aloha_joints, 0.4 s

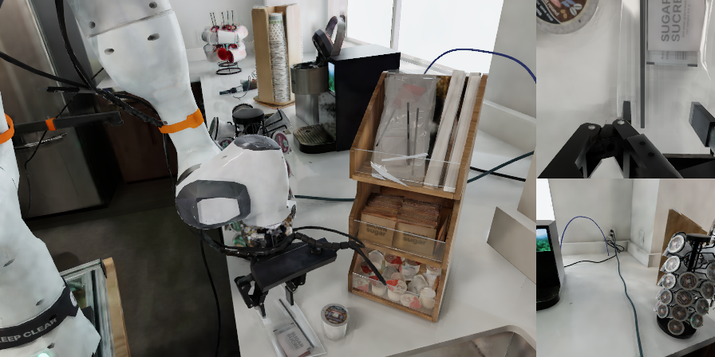R joints 3 13 -15 -156 4 169 -105, 383 -97 19, 0 -4 -100, -100 0 0, 57. Camera 200 -547 572, 34 80 -48, 89 -44 -9
[0.057, 0.221, -0.262, -2.720, 0.068, 2.952, -1.840, 0.65]

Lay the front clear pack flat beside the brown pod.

[0.028, 0.254, -0.236, -2.698, 0.089, 2.960, -1.863, 0.87]
